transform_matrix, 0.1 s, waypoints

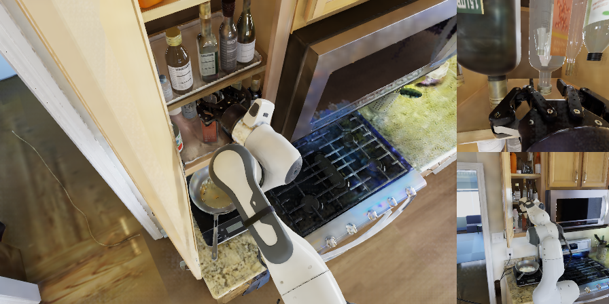R 824 113 757, 92 37 -12, -37 93 -1, 56. Camera 259 224 1419, 47 -15 -87, -29 -96 1
matrix: -0.109 -0.369 0.923 0.824 -0.057 0.929 0.365 0.113 -0.992 -0.012 -0.123 0.757; gripper: 0.056

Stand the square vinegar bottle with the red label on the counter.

matrix: -0.117 -0.357 0.927 0.831 -0.047 0.934 0.354 0.112 -0.992 -0.002 -0.126 0.758; gripper: 0.002
